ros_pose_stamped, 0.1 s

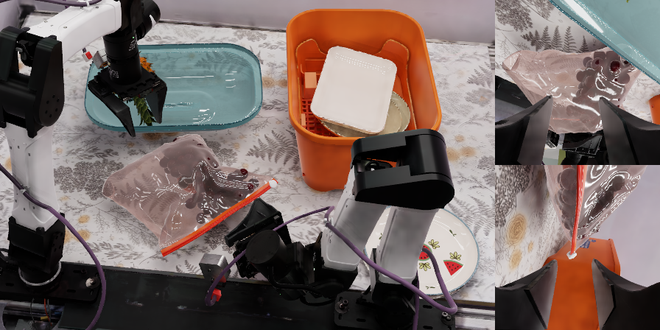R 139 -56 81, 78 56 -28, 16 26 95, 41. L 286 177 137, -5 -2 -100, 73 -69 -3, 52. Camera -694 -139 1145, 66 8 -74, 12 -99 0
right_pose: {position: {x: 0.1391, y: -0.0563, z: 0.0808}, orientation: {x: 0.320, y: 0.734, z: 0.516, w: 0.304}}
right_gripper: {position: 0.0414}
left_pose: {position: {x: 0.2856, y: 0.1769, z: 0.1368}, orientation: {x: -0.918, y: -0.396, z: 0.026, w: 0.003}}
left_gripper: {position: 0.0517}

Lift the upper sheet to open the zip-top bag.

right_pose: {position: {x: 0.1212, y: -0.0354, z: 0.0988}, orientation: {x: 0.343, y: 0.680, z: 0.573, w: 0.301}}
right_gripper: {position: 0.0449}
left_pose: {position: {x: 0.2863, y: 0.1774, z: 0.0986}, orientation: {x: -0.914, y: -0.403, z: 0.041, w: -0.011}}
left_gripper: {position: 0.0503}
